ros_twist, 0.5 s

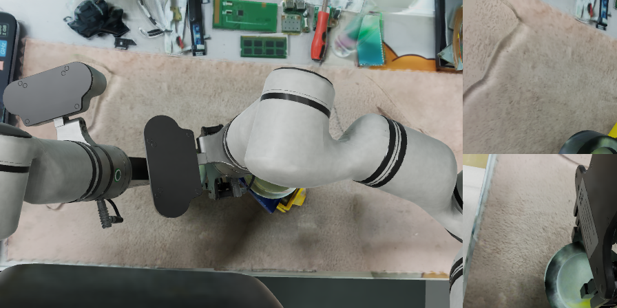R 236 -88 63, -2 9 -100, 98 22 1, 40. L 224 -26 72, 11 -42 -90, 22 -87 44, 46. Camera 140 2 864, 14 -15 -98, 3 -99 15

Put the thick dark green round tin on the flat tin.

right_twist: {linear: {x: 0.026, y: -0.174, z: 0.030}, angular: {x: 0.00, y: 0.00, z: 0.00}}
right_gripper: {position: 0.040}
left_twist: {linear: {x: 0.025, y: -0.176, z: 0.029}, angular: {x: 0.00, y: 0.00, z: 0.00}}
left_gripper: {position: 0.044}
